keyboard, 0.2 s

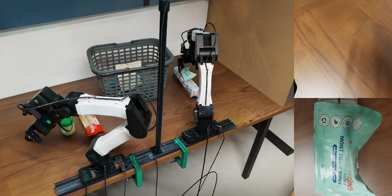R 247 815 1326, -8 98 18, 95 2 30, 109. L -441 732 741, -74 65 18, 23 0 97, 109. Camera 949, 0 61 79, 100 0 0

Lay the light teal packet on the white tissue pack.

R> d15 r22 s19 l1
